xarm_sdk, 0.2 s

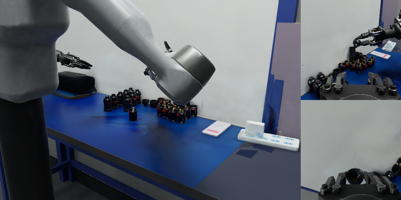R 584 -56 207, 69 69 -22, 17 -44 -88, 40. L 435 167 225, 55 -76 -34, -81 -58 0, 52. Camera -461 -743 475, 79 52 -31, 55 -83 0
right.set_servo_cartesian([584.4, -55.7, 206.6, -103.8, -25.0, -39.3])
right.set_gripper_position(383)
left.set_servo_cartesian([434.7, 167.0, 225.4, -179.2, -70.2, -54.9])
left.set_gripper_position(497)

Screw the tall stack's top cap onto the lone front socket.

right.set_servo_cartesian([562.4, -26.1, 204.2, -89.5, -6.0, -41.6])
right.set_gripper_position(264)
left.set_servo_cartesian([485.9, 121.2, 225.7, -170.8, -73.8, -74.0])
left.set_gripper_position(492)
